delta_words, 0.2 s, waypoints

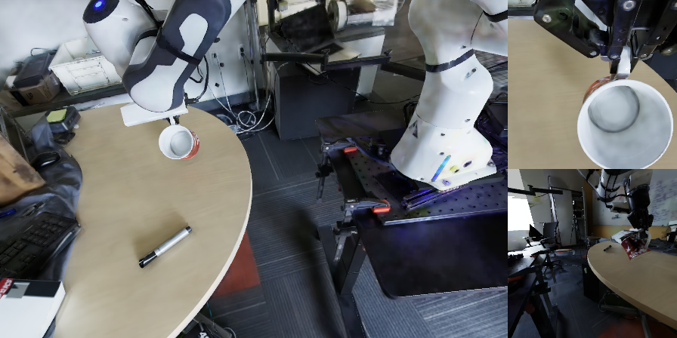R -266 407 632, -2 91 40, 98 -5 17, 13. Camera 559, -7 70 71, 99 10 0

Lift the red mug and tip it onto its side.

R right 37 up 19 near 17 tipaway 22 cw 9 tipleft 4 close 13
